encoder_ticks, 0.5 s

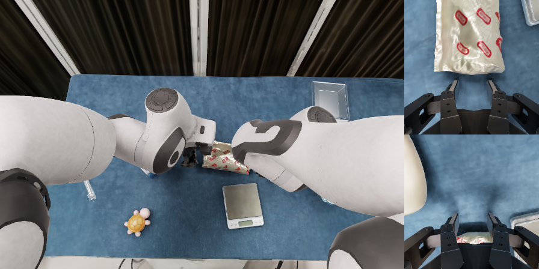R joints 6 17 0 -146 39 163 23, 442 -205 25, 3 19 -98, -99 16 0, 42. L joints 3 30 -27 -131 6 160 28, 474 -8 23, -3 -19 -98, -99 17 0, 42. Camera 193 -24 856, 38 -1 -92, -2 -100 0
2118,2244,2052,383,2492,3903,2313,42,2087,2387,1741,558,2120,3868,2371,42

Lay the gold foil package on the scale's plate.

2119,2238,2051,377,2491,3902,2315,42,2089,2382,1739,551,2118,3867,2373,42
